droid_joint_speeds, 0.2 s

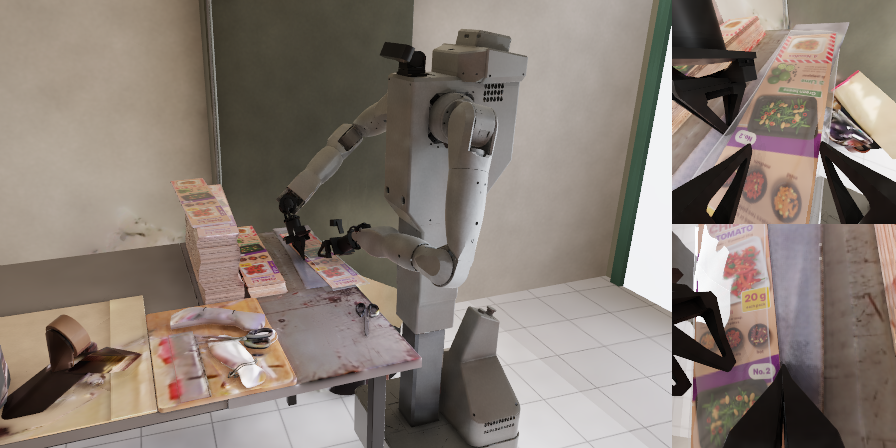R joints -15 -65 51 101 -13 -16 57, 378 -270 19, -12 53 -84, 99 -4 -17, 0. L joints 14 19 -79 -101 14 32 -12, 281 -264 26, 40 -73 -56, -91 -36 -18, 79. Camera 981 1690 899, -33 -88 -34, -94 35 0

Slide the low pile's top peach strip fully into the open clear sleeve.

[0.03, -0.03, 0.00, 0.04, -0.01, 0.00, -0.03, 1.00, -0.01, 0.00, 0.00, 0.01, 0.00, 0.00, 0.00, 0.11]
